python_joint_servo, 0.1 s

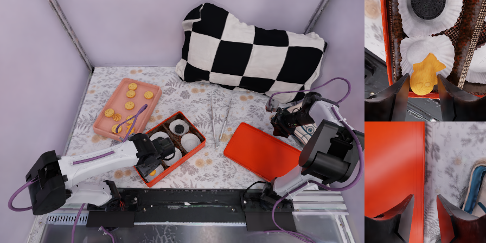R joints -27 95 64 -54 -30 -82, 290 -388 73, 28 42 -86, 84 -54 2, 34. L joints -59 75 48 -68 -19 -102, 119 159 75, 25 24 -94, 68 -73 0, 36. Camera -123 11 857, 51 2 -86, 1 -100 -2
right.servo_j([-0.469, 1.660, 1.113, -0.951, -0.522, -1.439])
right.gripper.move(0.034)
left.servo_j([-1.027, 1.314, 0.841, -1.179, -0.327, -1.789])
left.gripper.move(0.036)

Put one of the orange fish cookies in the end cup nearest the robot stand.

left.servo_j([-1.040, 1.336, 0.785, -1.120, -0.348, -1.827])
left.gripper.move(0.029)
